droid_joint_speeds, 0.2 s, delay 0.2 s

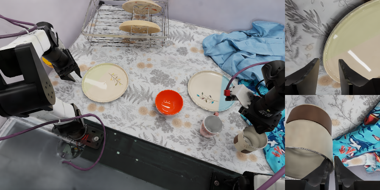R joints 13 78 61 -75 -1 -57, 189 -289 126, -4 0 -100, 94 -34 -4, 5. L joints 37 76 47 -47 9 -15, 199 411 69, 28 1 -96, 75 -62 21, 26. Camera -124 1 697, 46 16 -87, 34 -94 0

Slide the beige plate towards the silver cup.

[0.00, 0.00, 0.00, 0.00, 0.00, 0.00, 1.00, 0.00, 0.01, 0.00, -0.04, 0.01, 0.01, 0.72]
